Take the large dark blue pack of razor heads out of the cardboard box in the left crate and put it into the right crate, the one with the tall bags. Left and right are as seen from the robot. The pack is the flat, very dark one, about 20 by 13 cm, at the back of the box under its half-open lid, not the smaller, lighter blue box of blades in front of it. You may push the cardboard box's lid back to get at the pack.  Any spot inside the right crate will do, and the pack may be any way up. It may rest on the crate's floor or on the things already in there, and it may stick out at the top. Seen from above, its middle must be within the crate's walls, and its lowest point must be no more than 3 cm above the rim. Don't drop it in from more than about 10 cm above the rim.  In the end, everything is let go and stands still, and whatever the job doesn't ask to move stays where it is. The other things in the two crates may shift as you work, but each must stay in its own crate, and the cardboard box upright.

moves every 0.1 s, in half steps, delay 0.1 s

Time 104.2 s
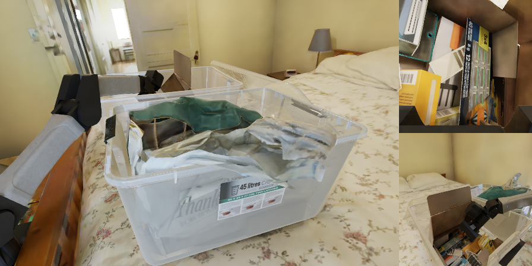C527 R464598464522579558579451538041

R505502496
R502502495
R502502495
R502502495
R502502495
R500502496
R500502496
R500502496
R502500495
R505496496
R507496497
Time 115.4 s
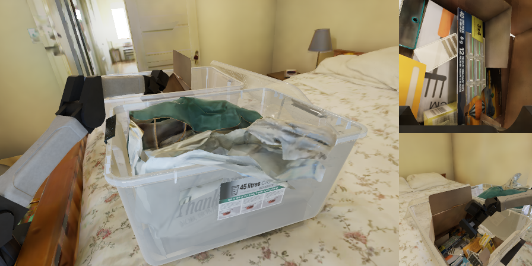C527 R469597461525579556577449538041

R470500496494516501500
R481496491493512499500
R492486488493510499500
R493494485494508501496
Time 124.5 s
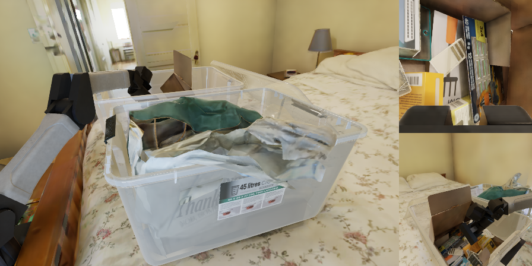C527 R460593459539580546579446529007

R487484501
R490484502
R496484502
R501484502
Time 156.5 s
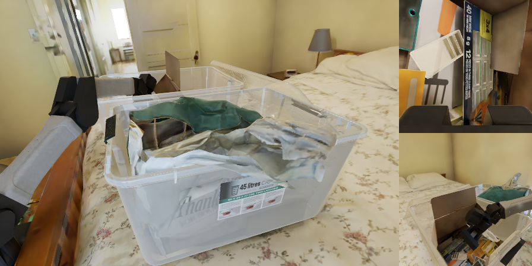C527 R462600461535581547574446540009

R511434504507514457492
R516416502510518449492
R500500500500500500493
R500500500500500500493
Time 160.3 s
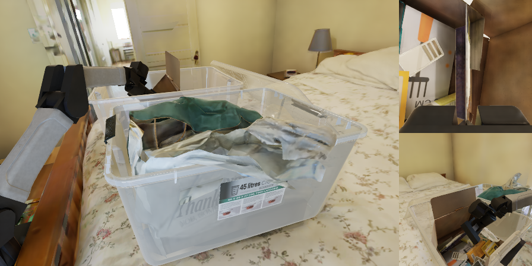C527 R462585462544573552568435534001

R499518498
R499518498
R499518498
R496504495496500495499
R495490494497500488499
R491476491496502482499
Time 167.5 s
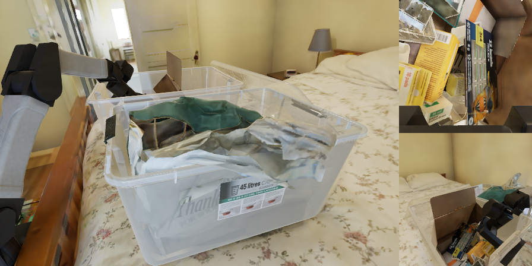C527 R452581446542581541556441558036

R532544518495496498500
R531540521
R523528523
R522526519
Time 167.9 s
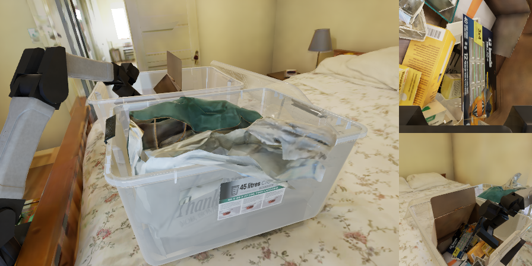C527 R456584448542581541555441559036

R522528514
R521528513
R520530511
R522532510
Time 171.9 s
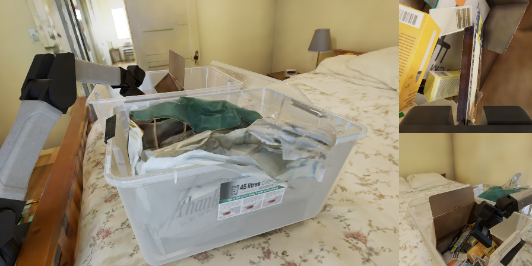C527 R463585451549576541550436559005

R478406538541516495495
R475398537547520497496
R473394532549520498497
R470394531549522498500
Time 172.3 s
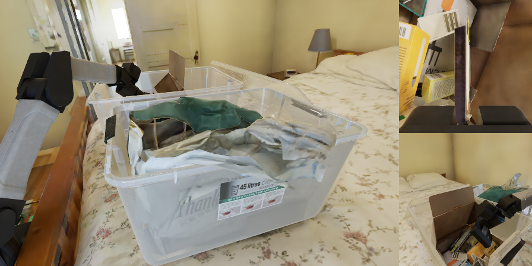C527 R460580452554572543554431548001

R477410528542516497500
R485422531538510496500
R494428531531506495499
R497430532531504495499
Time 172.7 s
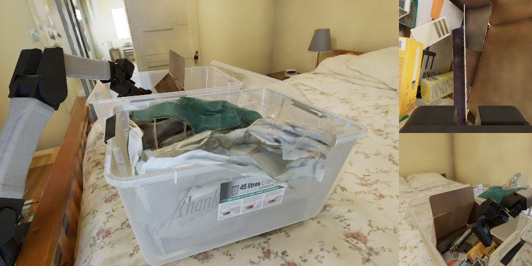C527 R458577451557570544557429541001

R497430532529502496499
R497432532529500496499
R497434532527500497499
R497438532526498495499
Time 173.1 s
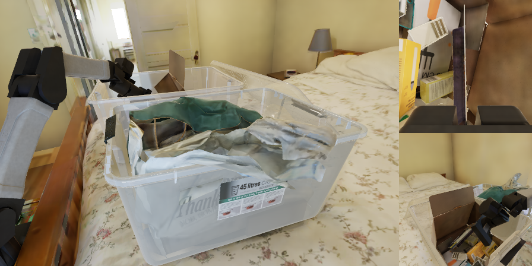C527 R457576451557569545557428539001

R500452529520498496499
R503470521514498496499
R502490510
R503504501
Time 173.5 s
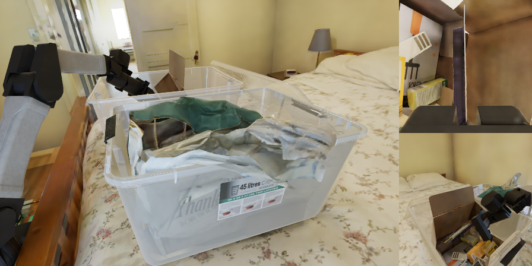C527 R457568456558562552556423530001

R503510497
R502510495
R500510496
R500510496
R500510496
R500510496
R500510496
R498510496
R499508498
R499506498
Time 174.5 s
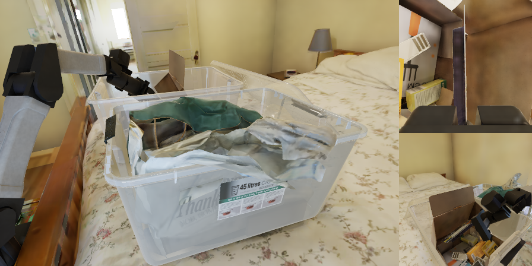C527 R457568456558562552555422530001

R499504498
R499504498
R499504498
R499504498
R499504498
R500504500
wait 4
R487474486502502495499
R475446469506502489499
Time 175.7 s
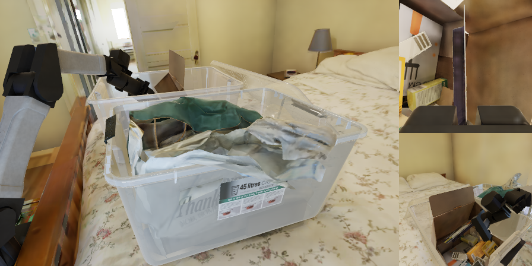C527 R457569455558563552555423531001

R466414454510502487499
R460374454519500485499
R462344460527496486499
R466340454528492490499
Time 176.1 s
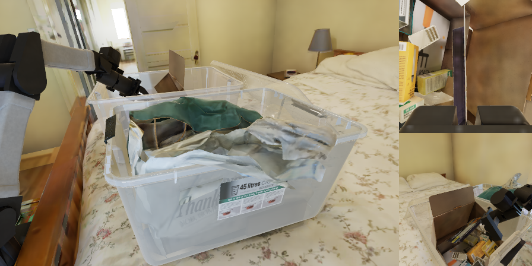C527 R450558447559561553552421533001

R478352440525494491499
R484372429518496492499
R493394416514500492499
R499410404509502491499
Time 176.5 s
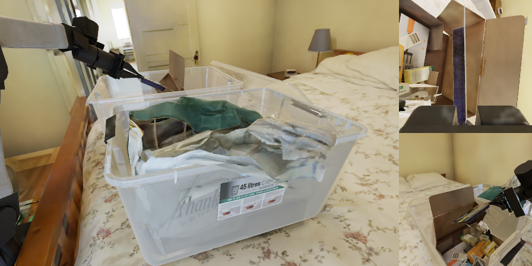C527 R447535436560551562548415523001

R512436403505504491499
R520454408503506492499
R529468413501508493499
R536482414499510494499
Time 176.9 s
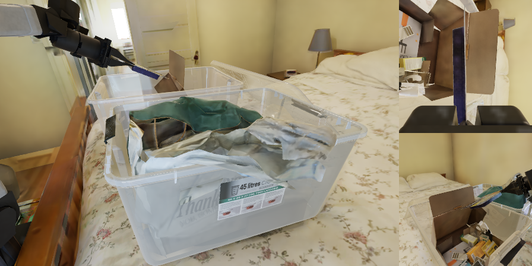C527 R447525421562547563545413520001

R537488416499508494499
R537488416499508494499
R527488442500504496499
R527484447503504497499
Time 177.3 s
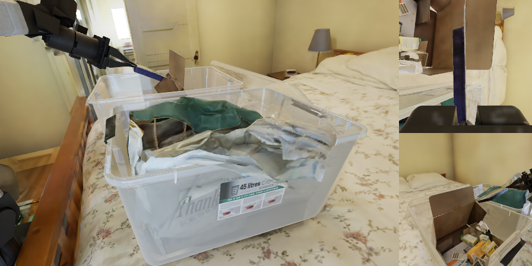C527 R453524407566546559544412519001

R527488442503502497499
R531494427501504497499
R525492443
R524486446502502495499
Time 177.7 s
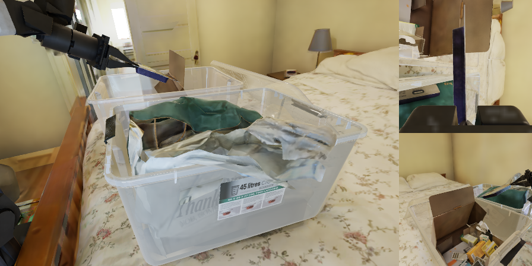C527 R458523395569545557543412517001

R526492445500500496499
R533496431498502495499
R527494448
R529494452495500494499
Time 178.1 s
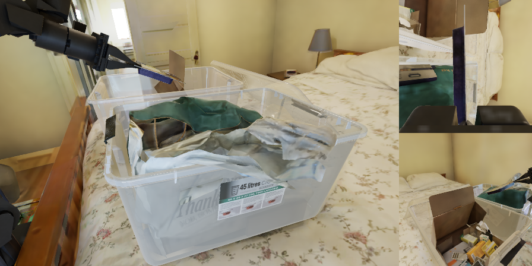C527 R463521384572544554542411516001

R533500452490498491499
R537506446488496492499
R549506437482498488499
R547504444480496485499
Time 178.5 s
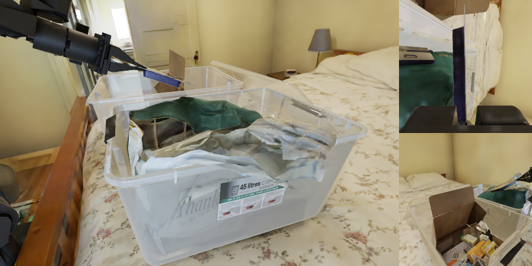C527 R469522374574544550539411521001

R542504457478494486499
R537508470480492485499
R534506483482492484499
R530504489486492484499
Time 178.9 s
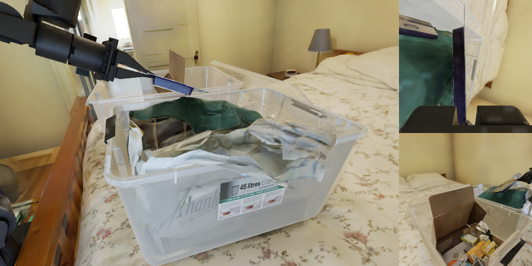C527 R475525365576547544535412532001

R526498495489494485499
R524500494490496487499
R522506495491498489499
R519512494491500489499
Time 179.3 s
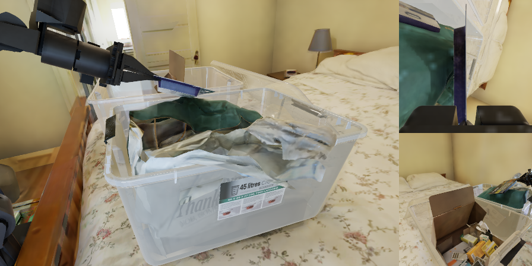C527 R477526365577545545529412537001

R518514492490502491499
R517518490488502492499
R519518489489504494499
R517518488489504496499
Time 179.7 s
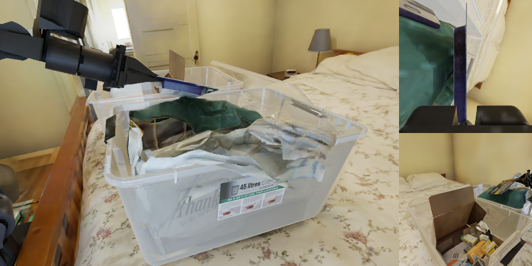C527 R479526365579542545524412541001

R512518488493506499499
R510516489494506501499
R510516489494506501499
R509516490494506501499
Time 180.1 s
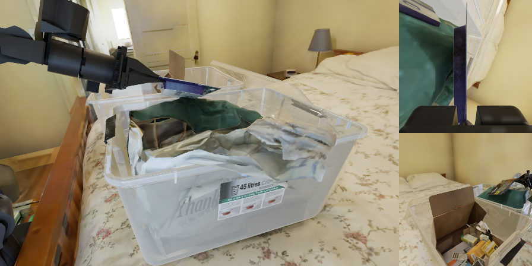C527 R479527365579541545522412542001

R509516490494506501499
R509516490495506502499
R507514490495506502499
R505514491495504502499
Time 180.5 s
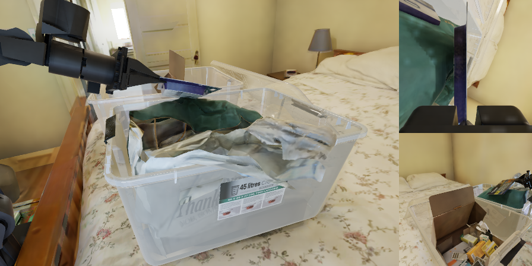C527 R480527364580541544522412542001

R504514494495504502499
R504514494495502504499
R502512495
R500512496
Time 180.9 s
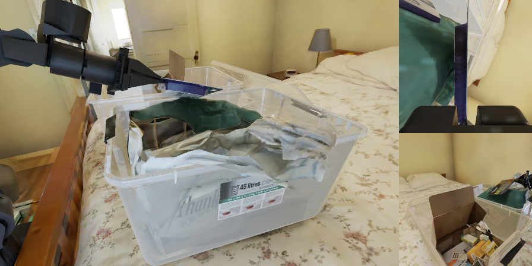C527 R480527364580541543522412542001

R497510499
R497508499
R497508499
R497508499
R497508499
R498506501
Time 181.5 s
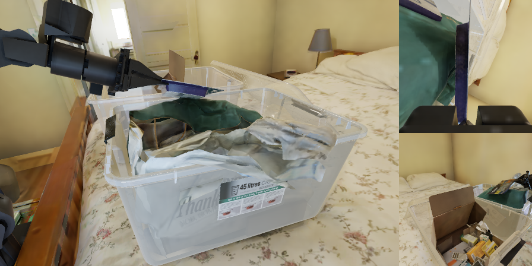C527 R481528363580542542523412543001

R498504501
R496504502
R497502503
hold
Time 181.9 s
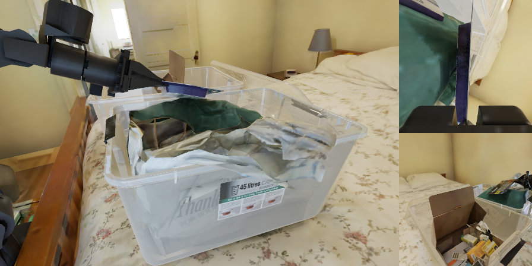C527 R480528363580543542524413543002

hold
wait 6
R499498503502500499516
R499496503502500499516
R495486498502500499527
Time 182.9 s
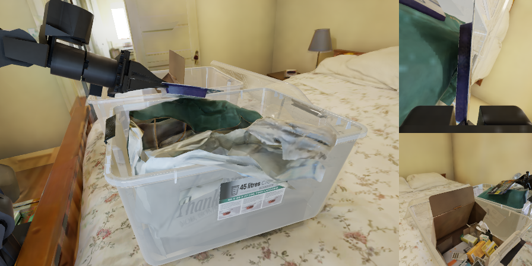C527 R480530362580545541526414545012

R490464498509500496511
R471430489518502496512
R454402481526506495500
R438382473531508497508
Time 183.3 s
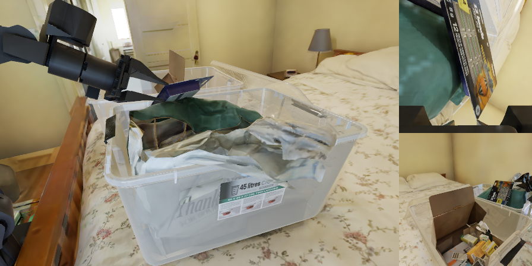C527 R478530361577550539530417547033

R431380467534508498506
R451416474526508499500
R473456484518506501500
R489488494512504501500
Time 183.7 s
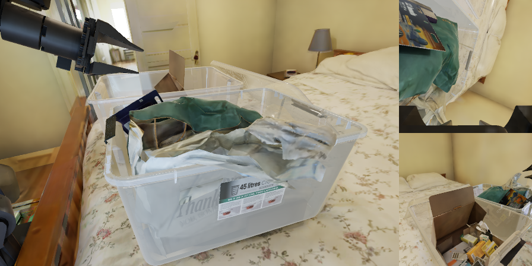C527 R469514357579545541531412536040

R496490502511502500500
R498482505511500495500
R501478508512500492500
R501476508512500492500
